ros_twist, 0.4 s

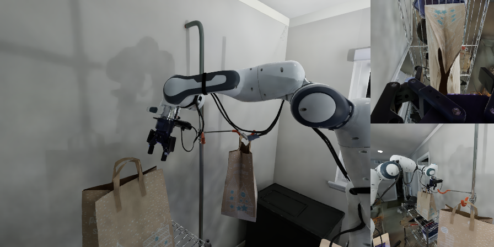R 660 233 336, 6 31 -95, -100 1 -6, 88. Camera 79 658 605, 69 -70 -17, -71 -70 1

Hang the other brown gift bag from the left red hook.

twist: {linear: {x: -0.050, y: -0.141, z: 0.136}, angular: {x: -0.26, y: 0.04, z: 0.02}}
gripper: {position: 0.088}
